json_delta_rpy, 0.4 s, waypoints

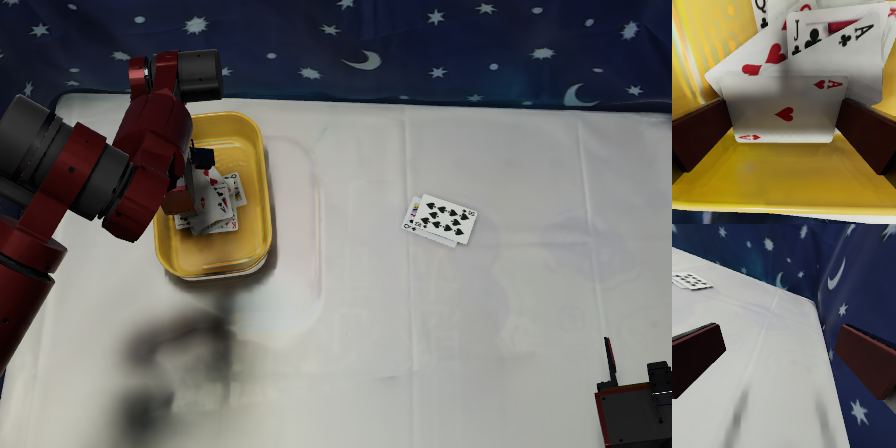R 319 -421 99, 94 1 -35, 12 -95 29, 92. L 562 221 34, -1 -2 -100, -98 -18 1, 85. Camera 37 -20 1186, 38 1 -93, 3 -100 0

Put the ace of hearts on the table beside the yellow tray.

{"right": {"position": {"x": 0.5, "y": -0.1, "z": 0.3}, "rotation": {"roll": -0.1, "pitch": -0.1, "yaw": 0.0}}, "left": {"position": {"x": 1.2, "y": 1.8, "z": 33.9}, "rotation": {"roll": -0.3, "pitch": 0.0, "yaw": -0.1}, "grip": 0.88}}
